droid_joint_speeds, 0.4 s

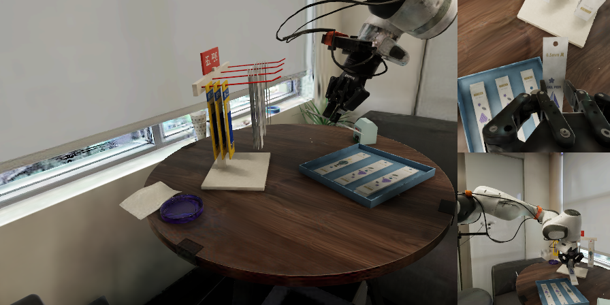R joints -1 7 -14 -107 33 124 90, 653 -75 143, 32 37 -87, 84 -54 9, 32. Camera 302 626 386, 67 -63 -39, -71 -70 -9

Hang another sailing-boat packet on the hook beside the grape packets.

[-0.04, -0.10, 0.02, -0.11, 0.81, 0.19, -0.22, 1.00]
